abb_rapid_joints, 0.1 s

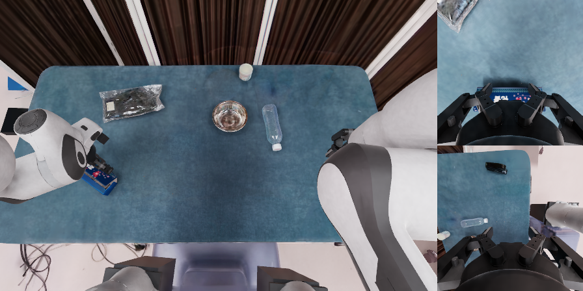R joints 1 -42 1 -154 -1 111 44, 324 -247 318, -1 -2 -100, -100 -4 1, 85. L joints 19 12 5 -152 -4 164 11, 383 422 43, 1 0 -100, -50 -87 -1, 85. Camera 180 -3 831, 35 3 -93, 8 -100 0
T_ROB_R: MoveAbsJ [0.6,-41.6,0.8,-153.6,-0.6,111.4,44.1], vmax, fine, tool0;
T_ROB_R: g_MoveTo 85.0;
T_ROB_L: MoveAbsJ [18.6,11.7,5.3,-152.3,-3.6,164.3,11.4], vmax, fine, tool0;
T_ROB_L: g_MoveTo 85.0;

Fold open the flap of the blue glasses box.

T_ROB_L: MoveAbsJ [18.1,12.4,5.2,-151.3,-3.5,163.8,10.7], vmax, fine, tool0;
